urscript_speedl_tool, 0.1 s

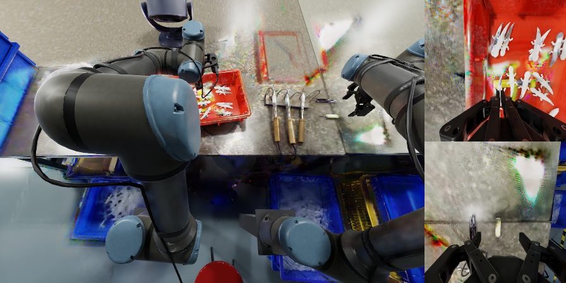R 617 664 432, 0 100 0, -1 0 -100, 88. L -75 690 570, -2 100 6, 22 7 -97, 5. Camera 753, 0 93 37, 100 0 0

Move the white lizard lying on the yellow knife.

speedl(in_tool([0.000, 0.000, 0.000, 0.00, 0.00, 0.00]), a=5) # right
rq_move(0) # right
speedl(in_tool([-0.067, 0.022, 0.004, -0.03, 0.01, 0.00]), a=5) # left
rq_move(255) # left
